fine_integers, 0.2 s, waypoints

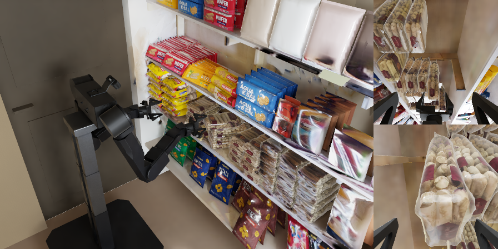R 689 -138 194, 99 -12 1, 2 4 -100, 92. L 554 142 201, 93 -36 -1, 0 -1 100, 89. Base. Camera -366 -1431 1321, 48 67 -56, 81 -58 0
68884,-13842,19413,-11078,13077,-12738,9214,55449,14225,20088,13728,9288,9393,8891,0,0,0

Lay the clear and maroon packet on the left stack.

69864,-14037,18844,-11230,13156,-12802,8160,55450,14227,20086,13728,9287,9388,8879,0,0,0
